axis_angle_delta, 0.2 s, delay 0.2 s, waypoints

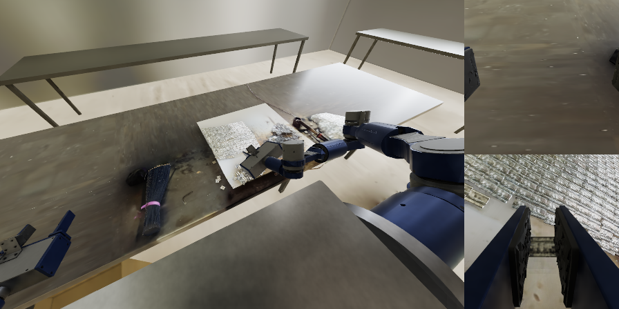R 494 -283 73, 82 -2 -58, 20 -93 32, 15. L 450 398 135, 93 0 -36, -1 -100 -1, 86. Base. Head -25 50. Camera 114 -28 594, 58 -28 -76, -42 -91 0

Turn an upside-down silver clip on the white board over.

right position: -1.2 0.5 0.2; rotation: -0.81 0.02 0.59 21.3; gripper: 0.9
left position: 0.0 0.0 0.0; rotation: -0.66 0.74 -0.15 0.4
base: 0.0 0.0 -0.1
head: 0.0 -0.2
